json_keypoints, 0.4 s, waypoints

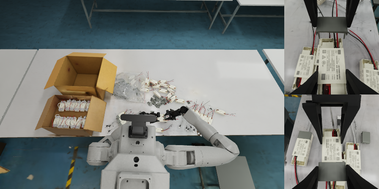R 400 -254 138, -8 70 -71, 99 11 0, 39. L 392 -185 98, 9 -77 -63, -99 -11 0, 39. Camera -90 -16 1428, 50 0 -87, 3 -100 2
{"right": {"points": [409.5, -338.2, 223.0, 370.8, -257.1, 138.2, 429.3, -250.4, 138.4]}, "left": {"points": [381.2, -91.7, 173.5, 362.7, -188.0, 98.3, 421.3, -181.2, 98.4]}}

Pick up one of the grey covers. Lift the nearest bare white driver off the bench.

{"right": {"points": [412.9, -335.4, 214.3, 393.0, -252.5, 129.2, 412.9, -250.2, 129.2]}, "left": {"points": [382.1, -90.5, 172.8, 382.2, -184.9, 98.0, 402.0, -182.8, 98.0]}}
